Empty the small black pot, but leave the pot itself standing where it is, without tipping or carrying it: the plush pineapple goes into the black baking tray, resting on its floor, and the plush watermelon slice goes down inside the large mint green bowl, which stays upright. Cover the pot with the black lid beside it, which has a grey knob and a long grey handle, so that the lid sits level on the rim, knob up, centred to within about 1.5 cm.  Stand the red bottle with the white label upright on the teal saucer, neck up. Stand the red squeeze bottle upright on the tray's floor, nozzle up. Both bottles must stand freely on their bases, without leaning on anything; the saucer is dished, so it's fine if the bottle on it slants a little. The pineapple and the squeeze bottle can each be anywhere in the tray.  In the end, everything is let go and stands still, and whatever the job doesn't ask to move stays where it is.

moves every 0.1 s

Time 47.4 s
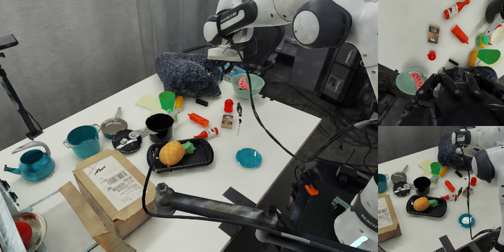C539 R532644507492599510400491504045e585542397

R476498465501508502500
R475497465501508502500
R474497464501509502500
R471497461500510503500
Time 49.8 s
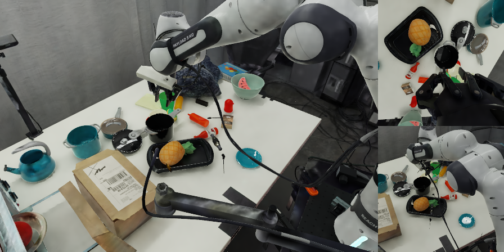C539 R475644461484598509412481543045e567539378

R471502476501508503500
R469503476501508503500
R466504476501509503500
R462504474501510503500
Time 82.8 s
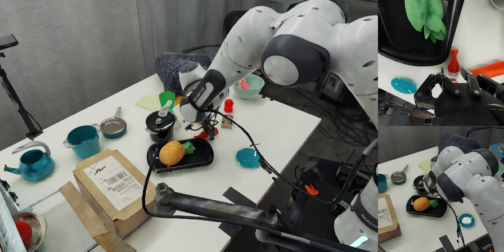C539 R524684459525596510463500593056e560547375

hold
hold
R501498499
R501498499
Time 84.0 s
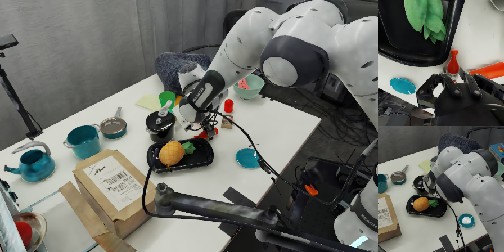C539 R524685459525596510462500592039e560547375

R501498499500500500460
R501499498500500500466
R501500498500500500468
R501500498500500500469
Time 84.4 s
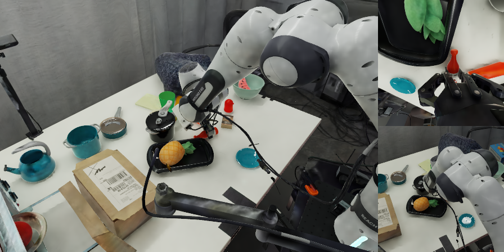C539 R524684459525596510462500593032e560547375

R501500498500500500469
R501500498
R501500498
R501500498
hold
R501489501
R502479503
R504464507
R507453509
R507462507
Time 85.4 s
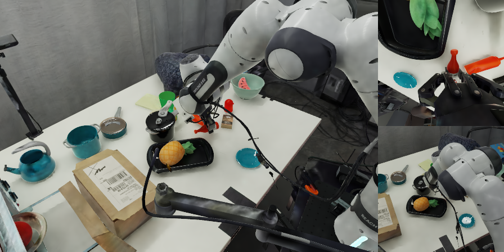C539 R525676461524597510463500593032e562543375

R506475503
R505489500
R504497499
R503500500501499497490
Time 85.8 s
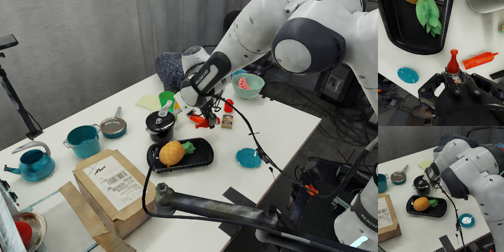C539 R525672461523597509463501593032e564540374

R502499502501499497490
R501498503
R500499504
R499499504
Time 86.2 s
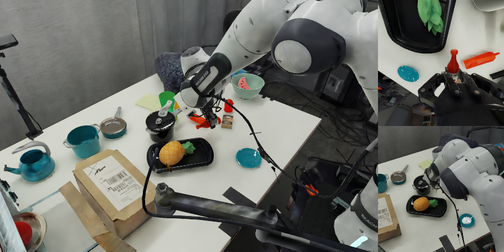C539 R526672461525596509461501592032e564540373

R499500503
R498500502
R498500502
R498501502
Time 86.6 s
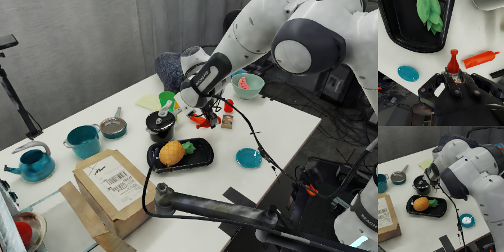C539 R526671461525596510462501592032e564540373

R498501502
R498502502
R499502501
R499502501
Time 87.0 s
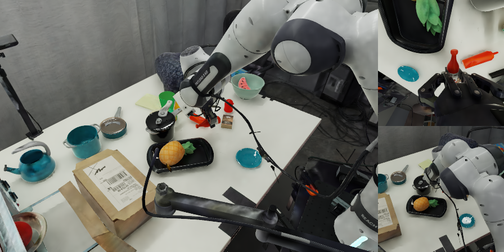C539 R526671461525596510462501593032e564540373

R500502501
hold
hold
hold
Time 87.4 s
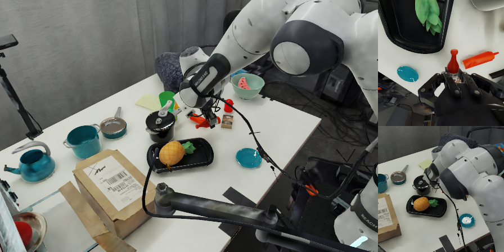C539 R526672461526596510462501593032e564541374

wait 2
R505491494495499507490
R510482488490497514490
R514474482486495521490
R517466475483494526490
R518465470482494528490
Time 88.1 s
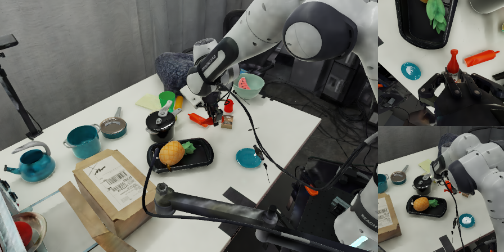C539 R530667460512599498459507591032e572535377

R519467466483494528490
R520476461483494528490
R522483458483493527490
R523490456483493527490
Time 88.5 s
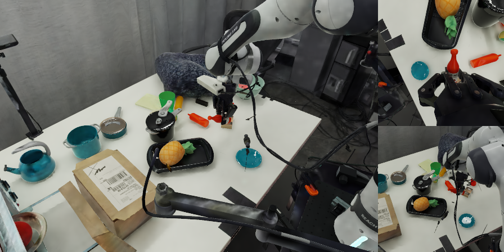C539 R536662453488597481452512587032e585527380

R525493457483494527490
R525495458484494526490
R525495459484495526490
R524495461485495526490
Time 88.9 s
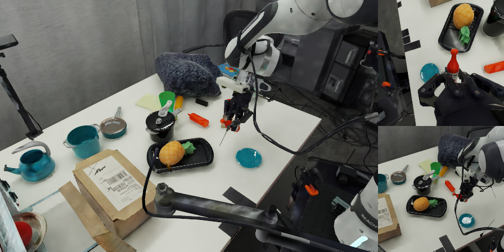C539 R544663443468587462444515581031e593525384

R523495462485496527490
R523496464486496527490
R522499465486496526490
R522502467485497526490
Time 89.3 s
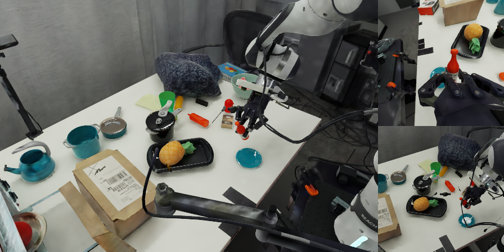C539 R552661432452569446436514575031e600526389

R520504468485497525490
R517508472485497525490
R514512478485497526490
R505519488487498524490
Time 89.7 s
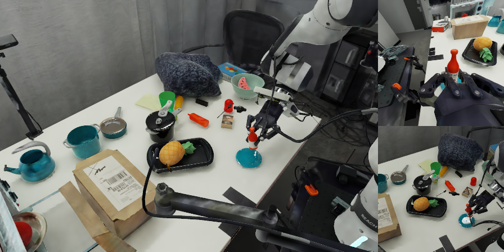C539 R560662422442547433429512570031e604533398

R499524497489499521490
R494525503491500517490
R491520506494500513490
R491516507497501509490
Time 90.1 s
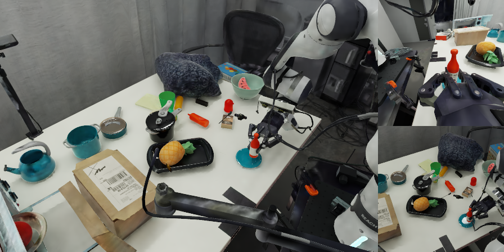C539 R561669420438531428426509567031e606545408

R491512508499502506490
R492510507500502505490
R493509506500503504490
R494509506500503504490
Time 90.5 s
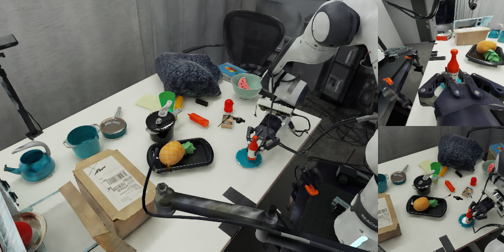C539 R560672421439529426425508566031e606549410

R494510505500503504490
R494508505501503504490
R494506505501503504490
R495503505501504504490
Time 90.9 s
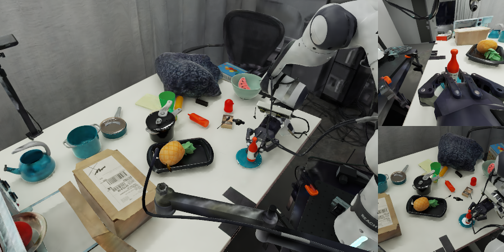C539 R560674421439528426425508565031e606552412

R495503505501504503490
R495503505501504503490
R495503505501504503490
R496503504501503502490
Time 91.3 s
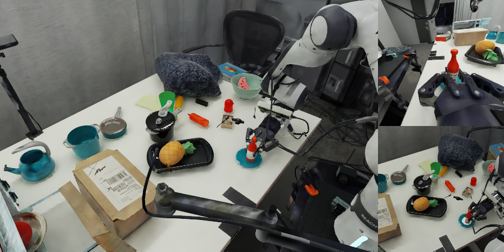C539 R560674422437526427426506567031e606552412

R497503503
R498502502
R499503501
R499503500
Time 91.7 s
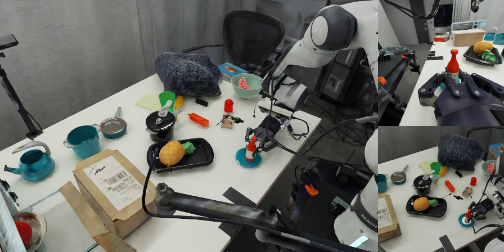C539 R559674422435526428427505568031e607552412

R500503500
R500502500
R500502500
R500502500
R500502500
R500502500
R501502500
R501502500
R501502500501500499540
R501502500501500499540
R501502500501500499540
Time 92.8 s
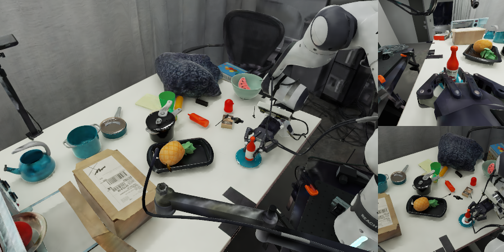C539 R559676423435528429427505568045e607553412

R500497497499499500536
R499494496498499501527
R499494496498499501518
R500494496498499501510
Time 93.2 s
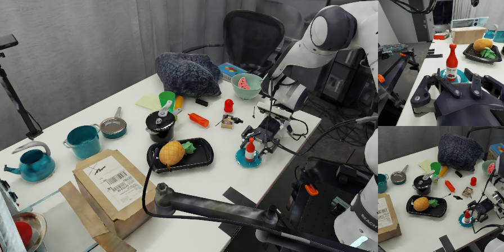C539 R559676423435528429427505568076e607553412

R500494496
R501494497
R501496498
R502497499
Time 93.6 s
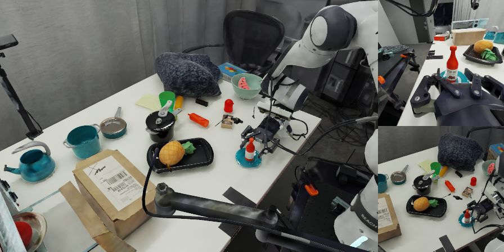C539 R559675422435527428427505568076e606553412

R502498500
R502499500
R502499500
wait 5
R508480509506500495500
R517460519511500490500
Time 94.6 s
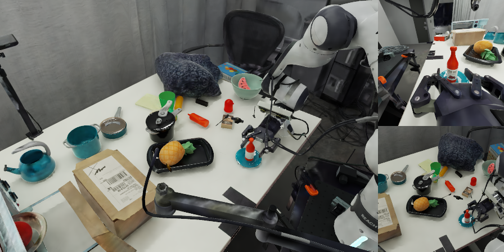C539 R560673423436528429427505568076e607550411

R516438521516500485500
R511424519521500481500
R501426515521502479500
R494433510520503478500
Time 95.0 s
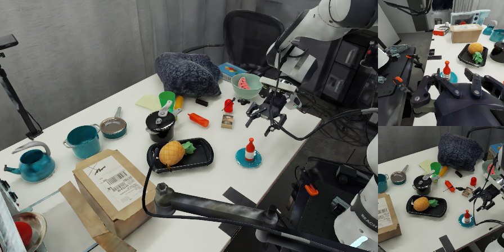C539 R563653432442548435428506569076e607532398

R487457513514508478482
R482479518509513478482
R479500525504517478485
R477512530501519478495
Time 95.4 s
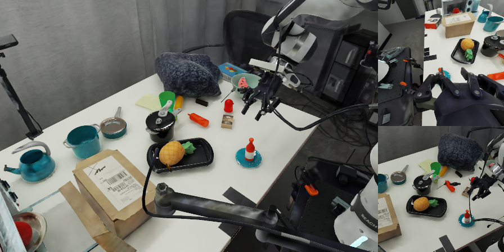C539 R556643437447565446438514577058e606521384

R475517535500520478500
R472516539499520478500
R469514544499521479500
R468515547499521478500
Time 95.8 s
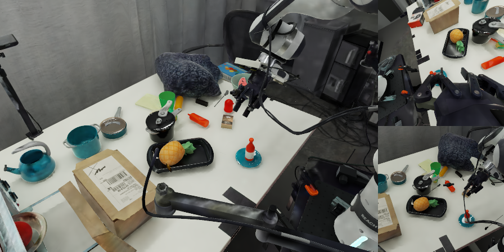C539 R548645445451575455459527587058e602521383

R468518548499520478500
R469519549499520478500
R468520549499520478500
R468520550499520478500
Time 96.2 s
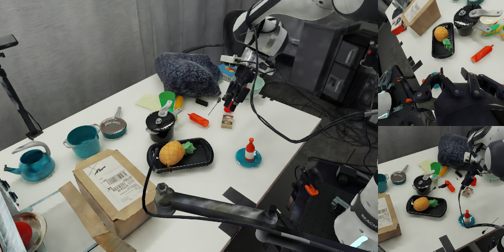C539 R539647456459583461484535592058e596525386

R468520550500520478500
R467520551500520478500
R467520551500520478500
R466520551500520478500
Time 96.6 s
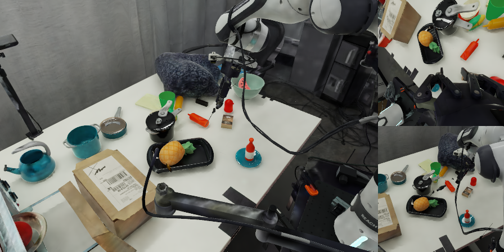C539 R530649467470590468511537592058e588532390

R467521550499520478500
R467522547498519478500
R470527541498518479500
R474531535498516481500
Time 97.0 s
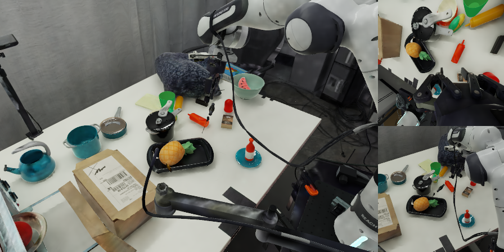C539 R522652477482594471537534586058e579544394

R478532528499513484500
R483531522499511487500
R487528518499508489500
R489524515499507491500
